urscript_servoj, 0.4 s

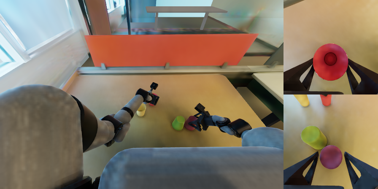R joints 31 60 14 -123 19 25 -39, 426 -275 70, 47 48 -74, 71 -70 0, 74. L joints -17 -2 -28 -67 3 39 -10, 621 -30 64, 54 -38 -75, -58 -82 1, 74. Torso joints 698. Base. Camera 64 61 683, 70 -1 -72, -1 -100 0
servoj([0.5413, 1.0454, 0.2378, -2.1525, 0.3399, 0.4410, -0.6775]) # right
rq_move(44) # right
servoj([-0.2957, -0.0353, -0.4811, -1.1698, 0.0573, 0.6745, -0.1766]) # left
rq_move(44) # left
set_torso([0.698])
set_base([0.000, 0.000, 0.0000])

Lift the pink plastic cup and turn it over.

servoj([0.5472, 1.0437, 0.2492, -2.1635, 0.3424, 0.4614, -0.6775]) # right
rq_move(41) # right
servoj([-0.2967, -0.0360, -0.4812, -1.1825, 0.0566, 0.6869, -0.1726]) # left
rq_move(60) # left
